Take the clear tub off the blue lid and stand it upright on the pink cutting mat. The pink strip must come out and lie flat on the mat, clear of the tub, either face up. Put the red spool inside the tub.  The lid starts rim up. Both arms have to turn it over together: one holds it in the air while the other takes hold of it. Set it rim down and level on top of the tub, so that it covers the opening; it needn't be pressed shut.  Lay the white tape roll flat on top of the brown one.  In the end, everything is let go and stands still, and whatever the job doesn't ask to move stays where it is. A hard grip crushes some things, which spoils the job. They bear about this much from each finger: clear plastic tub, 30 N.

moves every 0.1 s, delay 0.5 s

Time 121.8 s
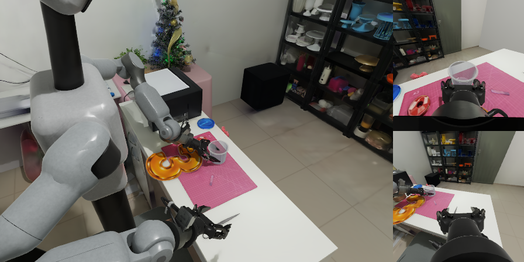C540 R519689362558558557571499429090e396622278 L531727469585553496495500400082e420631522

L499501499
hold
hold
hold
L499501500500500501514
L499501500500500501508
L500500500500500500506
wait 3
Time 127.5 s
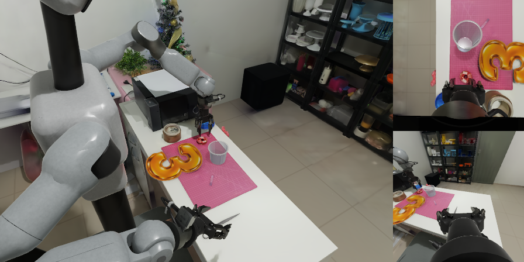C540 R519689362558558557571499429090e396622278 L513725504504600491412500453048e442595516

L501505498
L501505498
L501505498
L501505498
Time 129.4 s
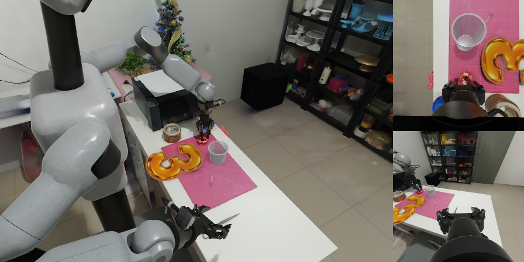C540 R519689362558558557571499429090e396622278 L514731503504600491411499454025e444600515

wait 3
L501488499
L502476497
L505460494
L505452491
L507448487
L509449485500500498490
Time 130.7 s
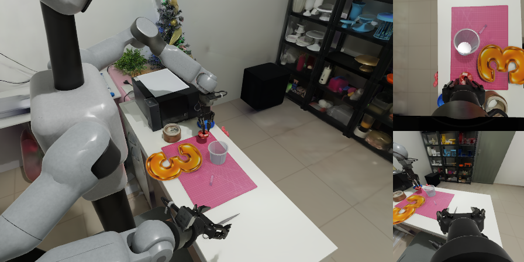C540 R519689362558558557571499429090e396622278 L516713501504600492412499453024e441589516

L517496467501500494490
L514499466500500495490
L512501469500500495490e513494489
L511501473500500496490e513490487
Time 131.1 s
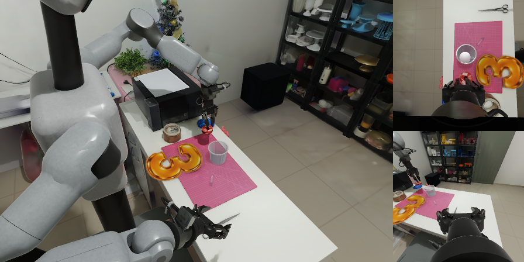C540 R519689362558558557571499429090e396622278 L520702491509599492412505453024e440583515

L508500479501501497490
L508500485501500497490
L506500486e509491490
L503501489e510487487
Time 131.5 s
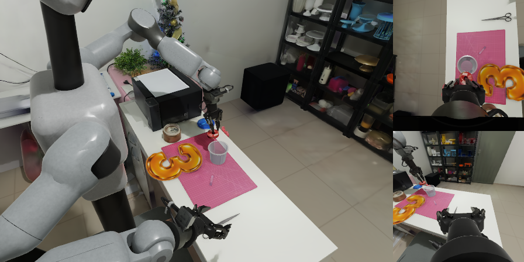C540 R519689362558558557571499429090e396622278 L527701479518598493414512451024e443583513

L502502496501501499490
L502505499
L501506496500500499490e507494492
L501507494e508492489
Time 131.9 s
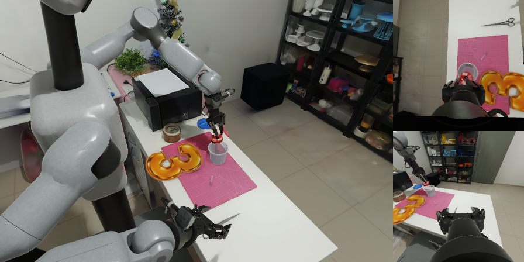C540 R519689362558558557571499429090e396622278 L530702472522597493414516451024e446581510

L501504498
L502504498
L502504498500500499490
L501504498e504496494
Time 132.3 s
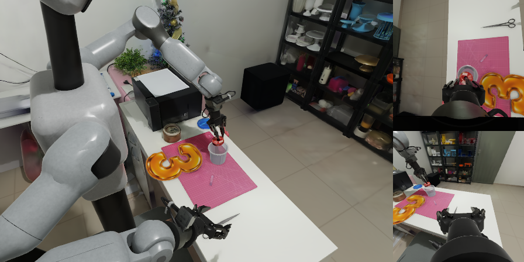C540 R519689362558558557571499429090e396622278 L531703470523597493414517451024e449579507

L499502498e504495494
hold
hold
hold
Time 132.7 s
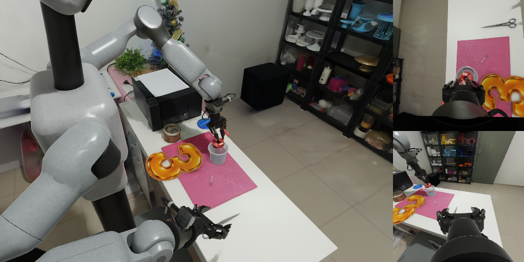C540 R519689362558558557571499429090e396622278 L532705470524597494414518452024e451577504

hold
L501508498
L501516497
L499528498
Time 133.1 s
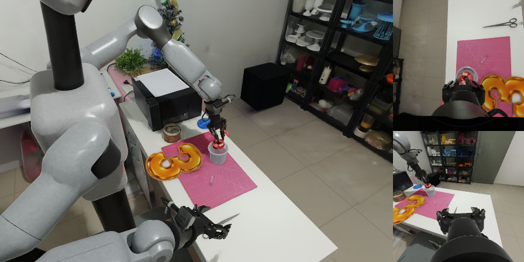C540 R519689362558558557571499429090e396622278 L531705469524597494414518452024e452578503

L499530500
L498523501
L500518501
L501517501
L500517501
L499514501
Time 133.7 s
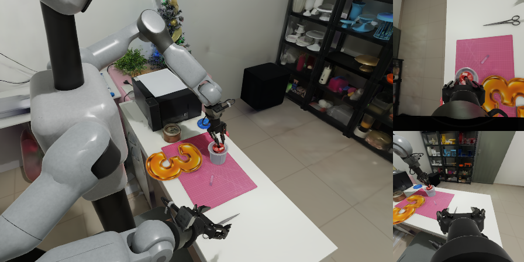C540 R519689362558558557571499429090e396622278 L531714468524597494414518452024e454582502

L500511501
L500508501
L500507500
L501507500
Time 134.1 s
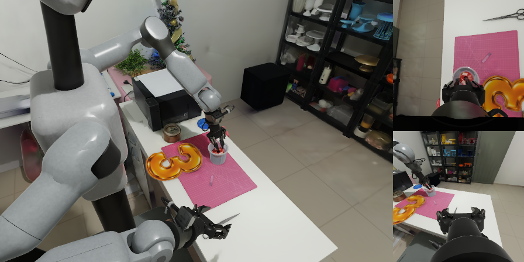C540 R519689362558558557571499429090e396622278 L531720468524597494414518452024e456587502

L500508500
L500508501
L500506501
L500504501
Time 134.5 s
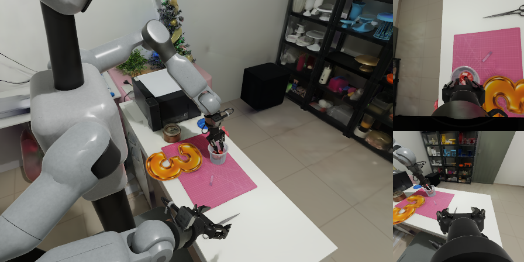C540 R519689362558558557571499429090e396622278 L531723468524597494414518452024e457589501

hold
hold
hold
hold
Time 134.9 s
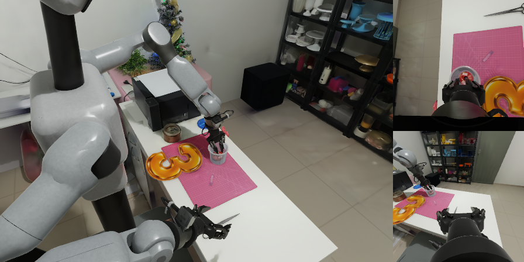C540 R519689362558558557571499429090e396622278 L531726468524597494414518452024e457591501

L500501500500500500514
L500500500500500500507
L500500500500500500505
hold
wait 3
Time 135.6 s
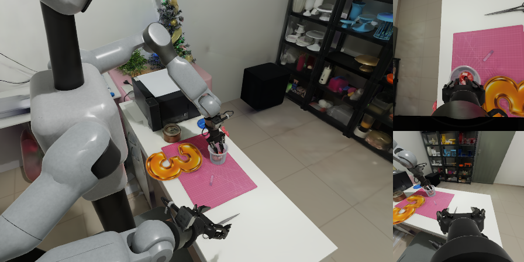C540 R519689362558558557571499429090e396622278 L531726469524597494414518452031e457591501

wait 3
L499487500
L499474499
L500457500
L499448500
L494462514501500501500
L489481526501500503500
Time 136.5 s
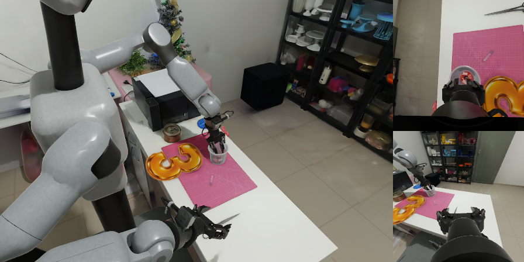C540 R519689362558558557571499429090e396622278 L531725468524597494414518452031e457589501

L486493530501500504500
L488496532501500504500
L489498534501500504500
L488500537502499504500
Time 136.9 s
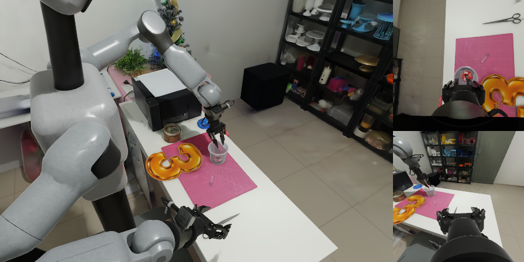C540 R519689362558558557571499429090e396622278 L531708470524597494414518452031e453580503

L489500537502499504500
L489500536501500504500
L489500536501499503500
L489500537502499503500
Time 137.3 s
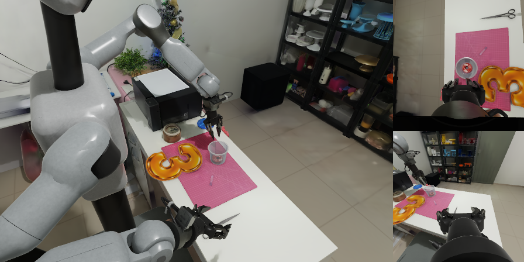C540 R519689362558558557571499429090e396622278 L525707482517598495413513453031e449576505

L488500536502500504500
L489500535501500504500
L488501536501499504500
L487504537501499504500
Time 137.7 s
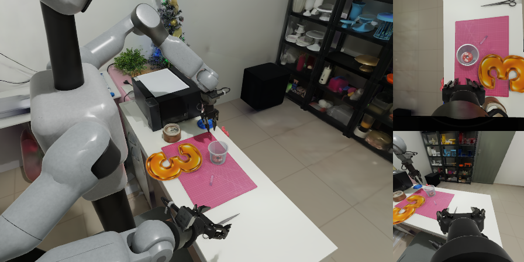C540 R519689362558558557571499429090e396622278 L520708496512599497412509453031e447575507

L487506535501500504500e493512510
L488510534501499503500e493516510
L489515530500499502500
L489516529501500502500
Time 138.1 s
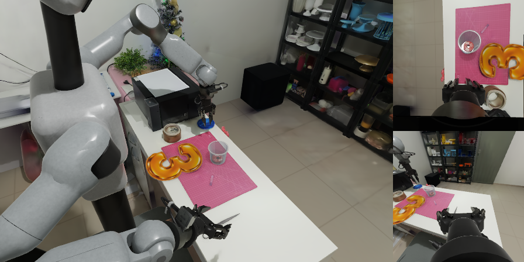C540 R519689362558558557571499429090e396622278 L516709510506600498411505454031e445577509

L489519527
L491519522
L492518518
L494515515
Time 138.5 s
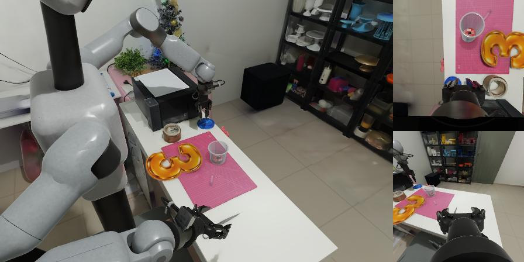C540 R519689362558558557571499429090e396622278 L511712523501600500411501454031e444581512

L496511512
L497509509
L497508507
L497507506e498510503
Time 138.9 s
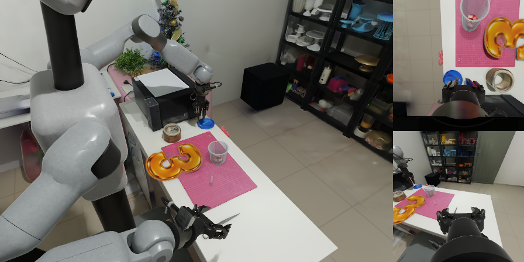C540 R519689362558558557571499429090e396622278 L508720532500600500411500454031e444587514

L497506505e497510503
L498505504
L499505503
L498505504
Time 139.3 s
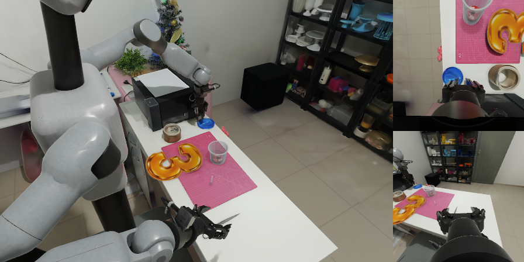C540 R519689362558558557571499429090e396622278 L507724535500600500411501454031e444591514

L498504503
L499502502
hold
hold
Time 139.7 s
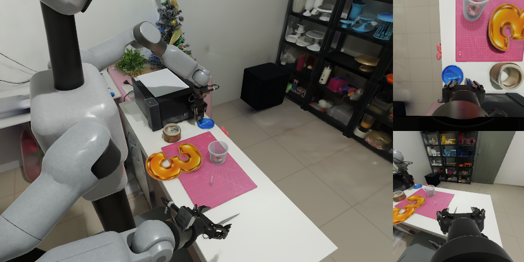C540 R519689362558558557571499429090e396622278 L506726537500600501411501454031e443593515

hold
hold
L500502498500500501485
L500504497500500501485
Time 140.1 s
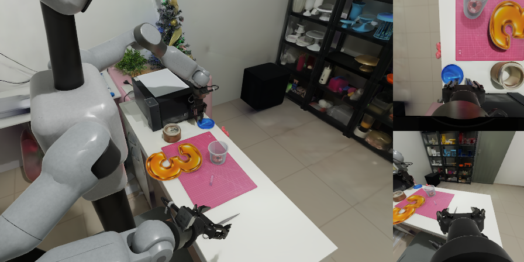C540 R519689362558558557571499429090e396622278 L506727538500600501411500454031e443594515

L500504497500500500489
L500504497
L499504496
L499505496
L499505496
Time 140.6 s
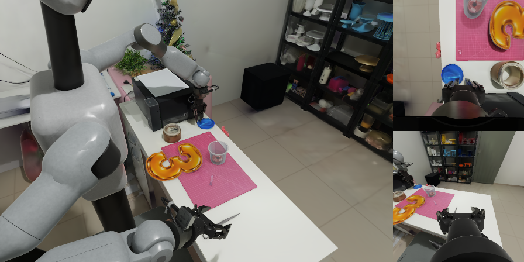C540 R519689362558558557571499429090e396622278 L506728537499600501411500454019e443595515

L500506497
L501504497
L501505498
L501505499
